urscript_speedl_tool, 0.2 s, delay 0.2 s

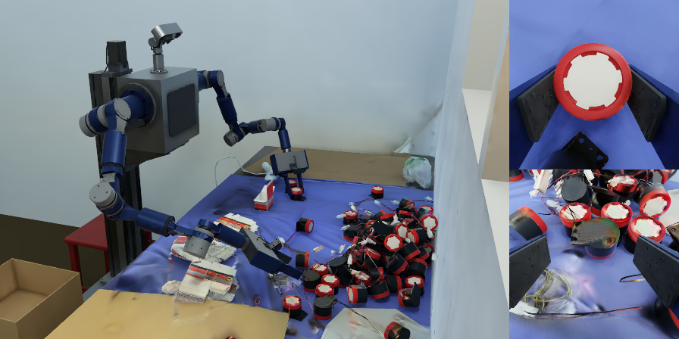R 109 789 1323, 78 57 26, 31 0 -95, 77. L 176 838 2020, 20 87 -45, -91 -1 -42, 51. Camera 868, 0 34 94, 100 0 0

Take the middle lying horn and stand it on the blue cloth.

speedl(in_tool([0.000, -0.005, 0.002, 0.03, 0.01, -0.01]), a=5) # right
rq_move(25) # right
speedl(in_tool([0.000, 0.000, 0.000, 0.00, 0.00, 0.00]), a=5) # left
rq_move(109) # left
